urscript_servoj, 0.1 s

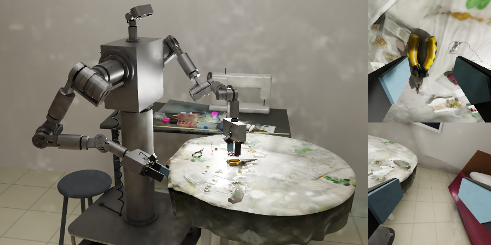R joints 58 -85 72 119 -46 -26 -151, 310 -408 155, 93 1 -37, 11 -96 26, 82. L joints -132 -105 150 -57 -29 86 80, 467 108 59, 5 -10 -99, -67 73 -11, 61. Camera 857 -1679 869, -32 88 -34, 94 34 0
servoj([1.0167, -1.4823, 1.2515, 2.0761, -0.8064, -0.4456, -2.6437]) # right
rq_move(0) # right
servoj([-2.3103, -1.8405, 2.6123, -0.9970, -0.5122, 1.5068, 1.3913]) # left
rq_move(65) # left

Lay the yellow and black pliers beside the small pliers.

servoj([-2.4059, -1.9128, 2.6220, -0.7541, -0.5272, 1.3992, 1.5715]) # left
rq_move(70) # left
